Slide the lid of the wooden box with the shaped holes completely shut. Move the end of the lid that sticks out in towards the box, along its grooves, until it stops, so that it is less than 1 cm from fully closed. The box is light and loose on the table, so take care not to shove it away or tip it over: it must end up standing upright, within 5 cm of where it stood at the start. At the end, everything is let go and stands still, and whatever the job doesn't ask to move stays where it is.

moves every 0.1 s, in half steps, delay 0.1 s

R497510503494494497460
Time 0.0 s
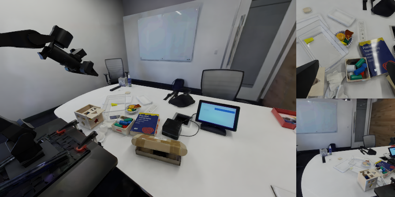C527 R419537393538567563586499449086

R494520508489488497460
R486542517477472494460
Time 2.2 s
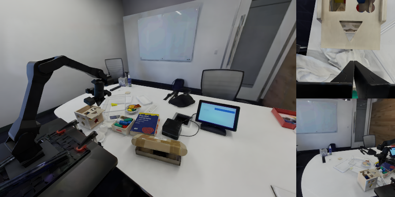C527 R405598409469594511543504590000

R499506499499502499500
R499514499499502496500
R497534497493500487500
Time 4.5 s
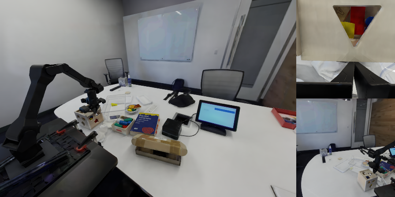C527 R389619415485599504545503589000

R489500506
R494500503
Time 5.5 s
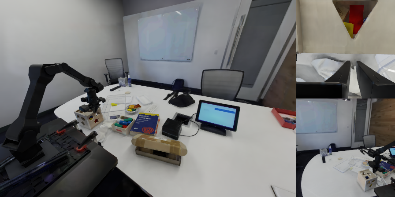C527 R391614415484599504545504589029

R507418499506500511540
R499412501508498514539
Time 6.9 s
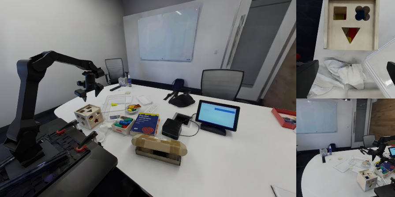C527 R390587416469594511544504590086

hold
hold
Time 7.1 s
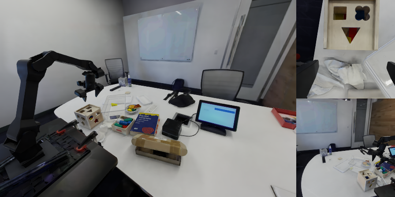C527 R390587416469594511544504590086

hold
hold
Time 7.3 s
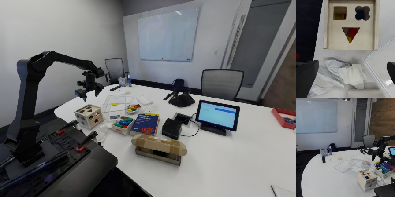C527 R390587416469594511544504590086

hold
hold
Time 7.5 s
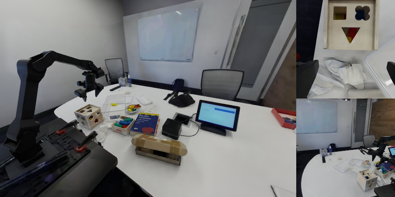C527 R390587416469594511544504590086

hold
hold
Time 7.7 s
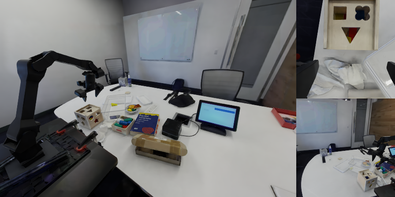C527 R390587416469594511544504590086

done
